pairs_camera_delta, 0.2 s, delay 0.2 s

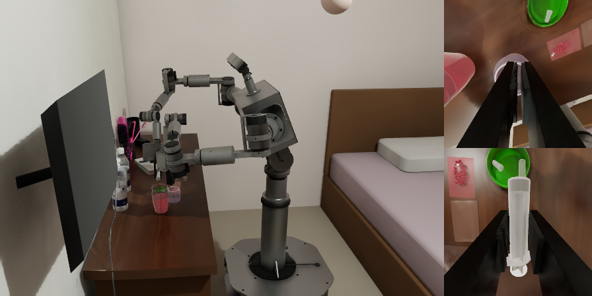R -315 137 1942, 3 100 6, -100 3 -7, 17. L -236 153 1792, 0 94 34, 40 -32 86, 4. Base. Camera 848, 0 -94 -34

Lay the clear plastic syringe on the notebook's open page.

R: position x=-32 y=-35 z=+78 rotation rx=+4.4 ry=+18.0 rz=+6.6 grip=-6 | L: position x=+0 y=+0 z=+0 grip=-1 | base forward=+0 left=+0 turn_left=+0.0
